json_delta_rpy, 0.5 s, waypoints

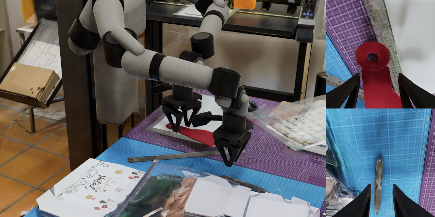R 507 -346 60, -1 1 -100, 20 98 0, 28. L 323 -193 49, -1 -2 -100, 41 91 -2, 50. Base. Camera 749 -1468 738, -32 85 -43, 94 35 0

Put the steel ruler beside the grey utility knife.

{"right": {"position": {"x": -87.8, "y": 42.5, "z": 46.7}, "rotation": {"roll": -0.2, "pitch": -2.2, "yaw": 25.1}, "grip": 0.51}, "left": {"position": {"x": -34.4, "y": 101.2, "z": 0.7}, "rotation": {"roll": 1.0, "pitch": 0.6, "yaw": 0.7}, "grip": 0.09}, "base": {"forward": 0.0, "left": 0.1, "turn_left": 0.0}}
